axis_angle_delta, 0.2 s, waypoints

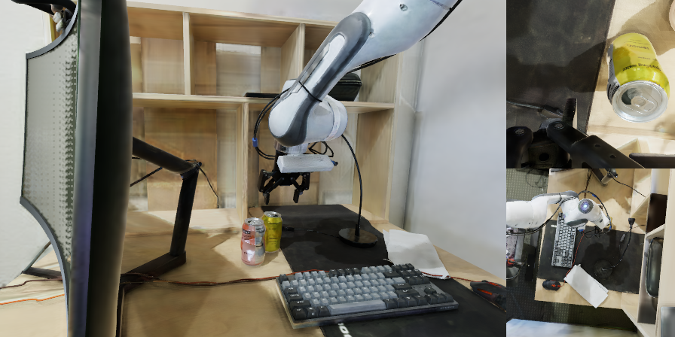R 697 190 159, 27 3 -96, -10 99 0, 88. Camera 18 385 363, 98 -16 -14, -16 -99 2

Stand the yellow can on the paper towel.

position: 1.3 1.3 -1.4; rotation: -0.36 0.84 -0.41 1.4
